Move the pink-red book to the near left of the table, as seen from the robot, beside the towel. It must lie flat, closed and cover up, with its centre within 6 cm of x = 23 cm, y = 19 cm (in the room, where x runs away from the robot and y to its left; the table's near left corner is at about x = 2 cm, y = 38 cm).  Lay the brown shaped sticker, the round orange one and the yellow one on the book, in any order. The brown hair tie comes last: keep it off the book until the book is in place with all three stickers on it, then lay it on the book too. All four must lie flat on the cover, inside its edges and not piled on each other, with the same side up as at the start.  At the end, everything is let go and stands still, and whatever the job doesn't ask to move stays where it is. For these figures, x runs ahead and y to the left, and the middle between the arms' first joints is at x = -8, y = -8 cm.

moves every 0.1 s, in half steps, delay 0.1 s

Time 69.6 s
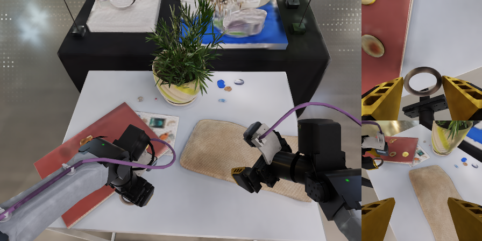C559 R532638307444567548565501576092 L456668294501600501586500450069

L437496505496508505500
L437498505496508502500
L431498511499508503500
L414498517
L437498512501508502500
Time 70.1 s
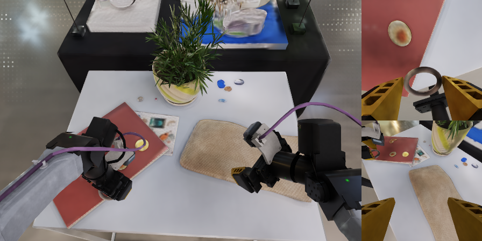C559 R532638307444567548565501576092 L441667297500600499588499452069

L438500514501510502500
L432502517499510503500
L416502521498506501500
L437506517496506502500
L442526514494508501500
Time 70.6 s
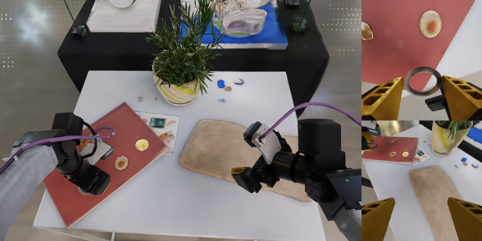C559 R532638307444567548565501576092 L426665300500600502588500453069

L443544511494510501500
L436550515496506502500
L455554521
L479556520504508503500
L491556514503506501500
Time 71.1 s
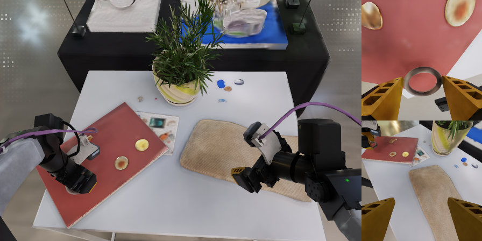C559 R532638307444567548565501576092 L416670302501600499588499452069

L496556502
L497550499
L497544499
L497536499
L498532496
